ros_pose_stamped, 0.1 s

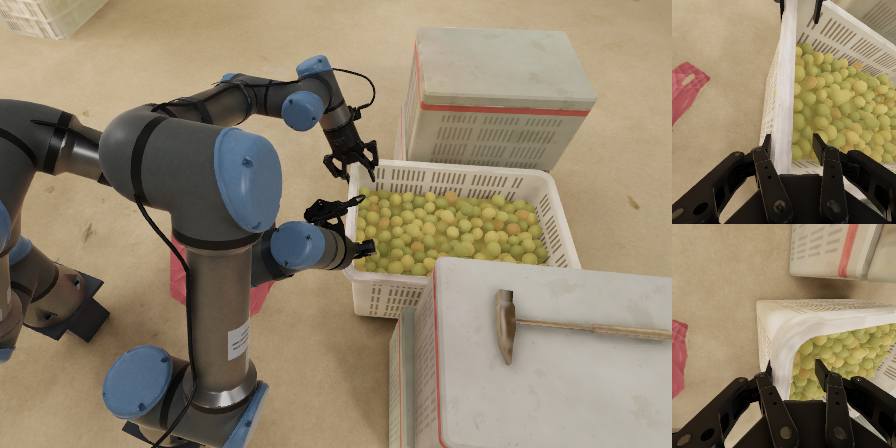R 652 -253 282, -3 -49 -87, 51 -76 40, 56. L 455 -359 284, 56 -5 -83, 52 -76 39, 56. Camera 42 -585 1073, 48 32 -82, 56 -83 0
right_pose: {position: {x: 0.6522, y: -0.2525, z: 0.2817}, orientation: {x: 0.934, y: 0.255, z: -0.081, w: 0.238}}
right_gripper: {position: 0.0561}
left_pose: {position: {x: 0.4551, y: -0.3586, z: 0.2841}, orientation: {x: 0.899, y: 0.324, z: 0.268, w: 0.123}}
left_gripper: {position: 0.0562}

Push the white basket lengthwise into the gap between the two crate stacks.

right_pose: {position: {x: 0.6527, y: -0.2549, z: 0.2814}, orientation: {x: 0.933, y: 0.255, z: -0.082, w: 0.238}}
right_gripper: {position: 0.0564}
left_pose: {position: {x: 0.4559, y: -0.3614, z: 0.2840}, orientation: {x: 0.899, y: 0.324, z: 0.268, w: 0.123}}
